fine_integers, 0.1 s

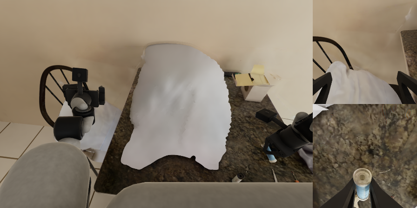R 320 -315 83, 16 8 -98, 45 -89 0, 19. L 537 327 172, 96 13 -23, 9 -98 -17, 89. Base. Camera 65 62 560, 70 0 -71, 0 -100 0
31977,-31494,8258,-30011,-7144,-2684,1885,53684,32725,17171,-23277,568,-18131,8924,0,0,0

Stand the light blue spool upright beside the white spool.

30429,-31024,8258,-29230,-7666,-4612,568,53693,32724,17152,-23279,577,-18131,8924,-5,-10,-7
